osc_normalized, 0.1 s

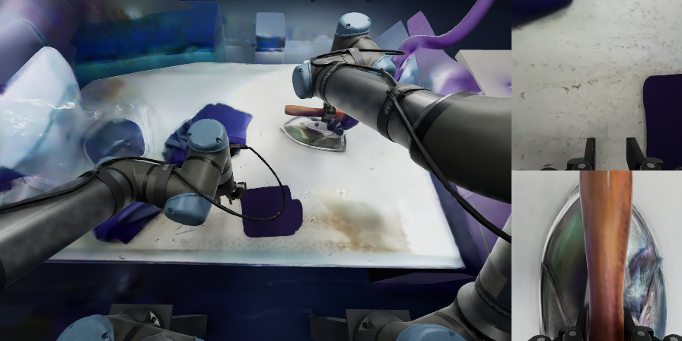R 662 -219 93, 0 0 -100, 99 -13 0, 31. L 354 105 63, 0 0 -100, 10 -99 0, 29. Camera 76 2 746, 49 2 -87, 2 -100 -1

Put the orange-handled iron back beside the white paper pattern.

[0.000, 0.000, 0.000, 0.000, 0.000, 0.000, 1.00, -0.026, -0.073, -0.030, 0.000, 0.005, 0.004, 0.32]
